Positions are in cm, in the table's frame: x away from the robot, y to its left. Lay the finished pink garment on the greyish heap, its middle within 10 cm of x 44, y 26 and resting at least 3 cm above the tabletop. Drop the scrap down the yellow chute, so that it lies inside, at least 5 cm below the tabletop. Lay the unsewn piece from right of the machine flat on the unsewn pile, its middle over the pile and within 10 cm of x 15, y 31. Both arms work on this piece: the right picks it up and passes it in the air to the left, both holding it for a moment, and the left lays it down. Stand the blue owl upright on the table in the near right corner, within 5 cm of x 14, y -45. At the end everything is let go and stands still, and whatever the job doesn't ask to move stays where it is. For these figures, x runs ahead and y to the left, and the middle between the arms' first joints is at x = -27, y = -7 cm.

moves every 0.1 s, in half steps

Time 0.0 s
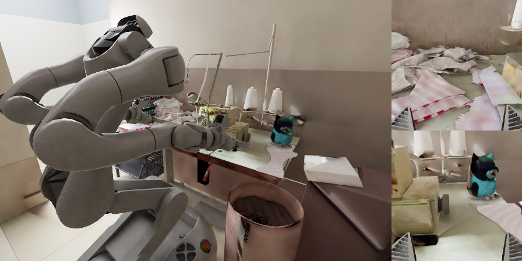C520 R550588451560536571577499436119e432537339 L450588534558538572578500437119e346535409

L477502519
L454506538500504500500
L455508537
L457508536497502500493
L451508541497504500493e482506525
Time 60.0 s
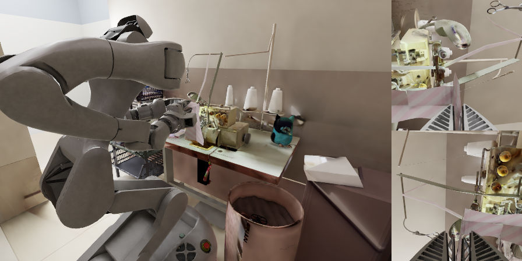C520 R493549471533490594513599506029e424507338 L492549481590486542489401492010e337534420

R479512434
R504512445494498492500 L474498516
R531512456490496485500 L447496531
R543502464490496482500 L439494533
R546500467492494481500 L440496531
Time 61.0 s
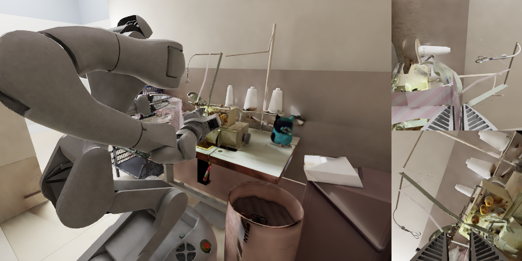C520 R512554450525498597543590491029e435508326 L468546499590486542489401490010e326513433

R527502485494496487500 L465504527
R529504488495496488500 L466504528
R544504481492494484500e543524470 L455500543
R550506479489494481500e550524469 L449502548
R528504490493496488500 L471504527
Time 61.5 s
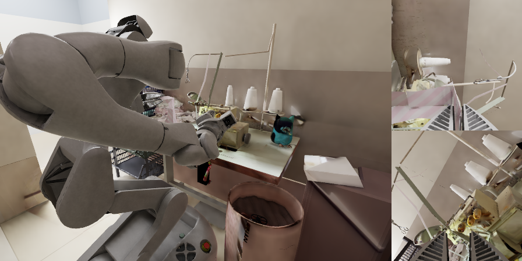C520 R522555446521502598556581486029e444513320 L458546509590486542489401491010e324505438

R535504495494496487508 L474504532
R552506491489494481508 L464500551
R553508492489494481505 L464500553
R553510498489494481515 L478500558498502501500
R561510501488494476515 L487500566
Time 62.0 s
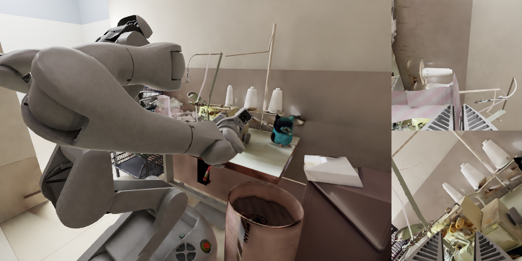C520 R535558443518509598571568481045e455520316 L451547522590487541490401492010e323503444

R551508505489494481508 L492502556497502503500
R549510509489494481515 L503502557
R554512512488492479515 L515502565497502503500
R554514512488492479508 L518500566498502504500
R550514513488494479516 L524500563498502504500
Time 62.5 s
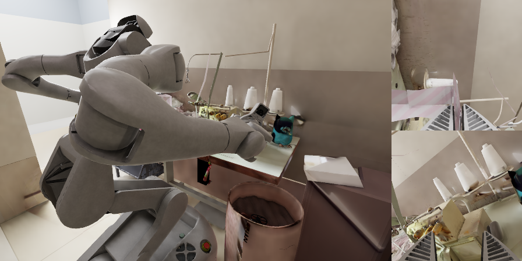C520 R550561445515516597583552478065e471527313 L452548537591492541493400494010e322507455

R551514512488494479515 L528500565497502503500
R553512513488494479508 L531498568498502504500
R533508509491496486500 L520496546
R532508510491494486515 L518496547498500501500
R546514508487494482515 L522500565497500503500
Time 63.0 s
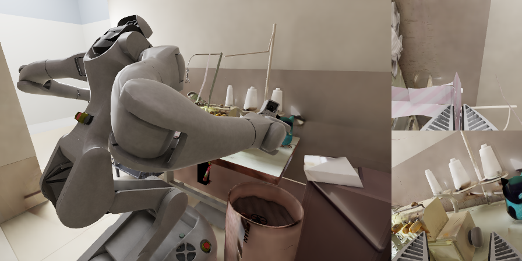C520 R561564446515523596591536478085e483530313 L458549551592496539496400497010e324511467

R554514512486494480508 L527498574498500504500e518504571
R533508509491496486500 L520496549e513498549
R536508512491496486515 L520498546500502503500
R551512515490496482515 L524500563
R558514517488494479508 L530498571498502504500
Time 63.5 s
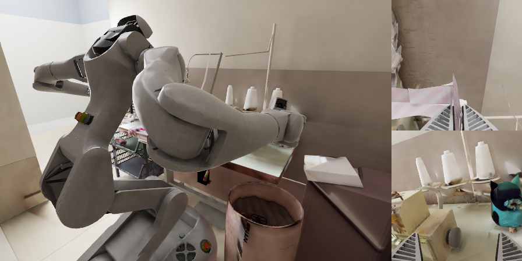C520 R574567449515530594596520478102e496532315 L464550566592499539500400499010e328511481

R536506512491496486500 L522498542
R537504516494496489515 L522496542
R548510520491496486515 L525500558497502503500
R556512526490496485508 L531498568495502504500
R532508520494498489500 L523496543e523508533
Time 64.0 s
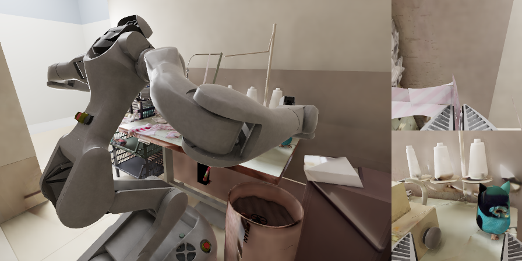C520 R585569452517534592598507480116e508533319 L469551579593503538503400501010e335510493

R535508526494498492505e539510522 L511500532500502503500e515512521
R551512533492498491505 L505502540500502503500
R552508535494498492500 L505504540497500503500
R548508538495498494500 L482514507495500504500
R551510546496500495500 L458526481497500505500
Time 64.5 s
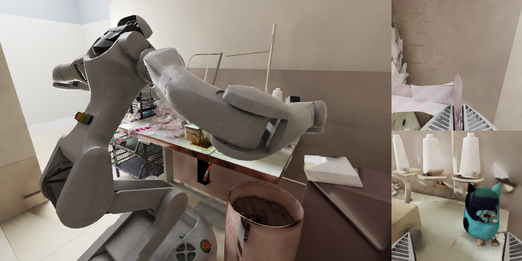C520 R598573460518538591598500480119e520534325 L468553584593507537506400503010e337512496

R547506544 L448530475e472524453
R545500548499500498500 L450530474497500505500e473524452
R549502553 L450520474
R551500559 L449518473498500504500
R532496538 L467514483
